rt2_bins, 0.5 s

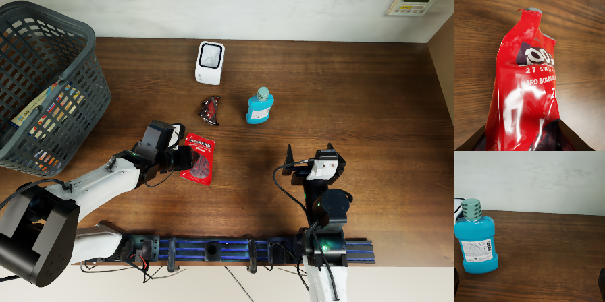R 243 -243 182, 100 1 -9, 2 -100 4, 96. L 260 76 52, 36 -47 -81, -4 -87 49, 41. Camera -29 -26 843, 37 -1 -93, 1 -100 1

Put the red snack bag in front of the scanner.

0 128 128 128 128 128 128 1 127 128 128 127 127 128 255
